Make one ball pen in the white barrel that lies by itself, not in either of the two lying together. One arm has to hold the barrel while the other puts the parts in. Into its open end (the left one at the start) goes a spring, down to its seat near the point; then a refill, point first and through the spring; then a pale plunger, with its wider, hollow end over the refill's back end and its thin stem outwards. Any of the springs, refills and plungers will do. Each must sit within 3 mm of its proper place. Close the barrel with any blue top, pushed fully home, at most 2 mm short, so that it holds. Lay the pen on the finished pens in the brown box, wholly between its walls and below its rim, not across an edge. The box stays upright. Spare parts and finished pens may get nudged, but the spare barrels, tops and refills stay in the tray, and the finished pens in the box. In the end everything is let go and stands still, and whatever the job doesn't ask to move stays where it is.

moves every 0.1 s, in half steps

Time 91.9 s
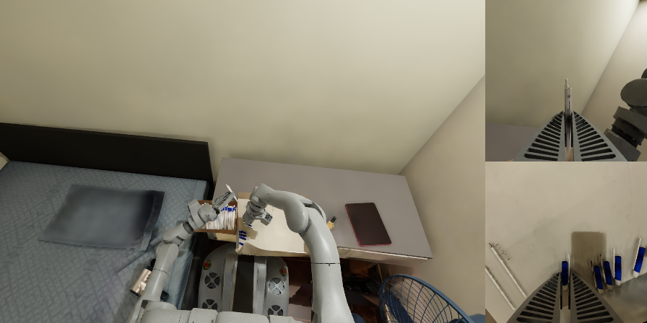C551 R511824396484598508454500411011e564687339 L495764410578480559545451425009e408762278

hold
hold
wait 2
R504484500500500502500
R508470501502500506500
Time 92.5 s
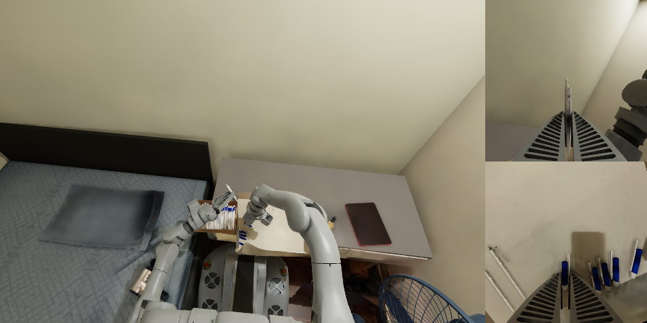C551 R512823395484598507454499411011e567685338 L495764410578480559545451425009e408762278

R511434515509500517500
R512406527514500527500
R511386539516502531500
R511382541516502531500
